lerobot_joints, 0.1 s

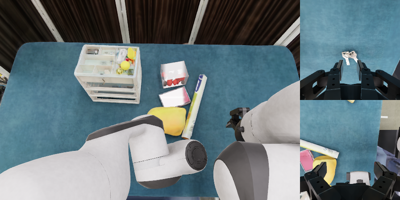R joints 1 -41 -1 -154 -1 113 45, 327 -253 317, 0 0 -100, -100 0 0, 85. L joints -12 18 -35 -140 35 135 -31, 297 -37 55, 2 33 -94, -100 1 -1, 27. Camera 247 -34 858, 35 0 -94, 0 -100 0
{"right_j1.pos": 0.6, "right_j2.pos": -40.9, "right_j3.pos": -1.0, "right_j4.pos": -154.0, "right_j5.pos": -1.0, "right_j6.pos": 112.7, "right_j7.pos": 45.0, "right_grip.pos": 100, "left_j1.pos": -12.4, "left_j2.pos": 18.1, "left_j3.pos": -34.8, "left_j4.pos": -140.3, "left_j5.pos": 34.8, "left_j6.pos": 135.4, "left_j7.pos": -31.2, "left_grip.pos": 31}

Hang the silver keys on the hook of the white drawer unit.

{"right_j1.pos": 0.6, "right_j2.pos": -40.9, "right_j3.pos": -1.0, "right_j4.pos": -154.0, "right_j5.pos": -1.0, "right_j6.pos": 112.7, "right_j7.pos": 45.0, "right_grip.pos": 100, "left_j1.pos": -13.4, "left_j2.pos": 22.0, "left_j3.pos": -33.1, "left_j4.pos": -138.5, "left_j5.pos": 36.9, "left_j6.pos": 137.1, "left_j7.pos": -33.3, "left_grip.pos": 31}
